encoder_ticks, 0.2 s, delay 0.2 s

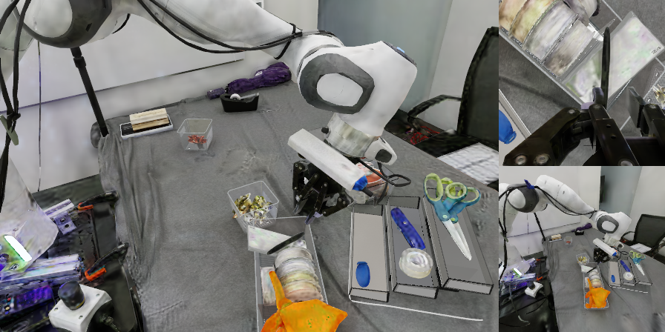R joints -21 49 -9 -73 3 97 -50, 557 -297 131, -39 14 -91, -27 93 26, 24. Camera 251 -734 618, 33 75 -57, 90 -44 -7
1812,2605,1946,1216,2086,3156,1481,24

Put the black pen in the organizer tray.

1814,2600,1944,1197,2083,3164,1487,25
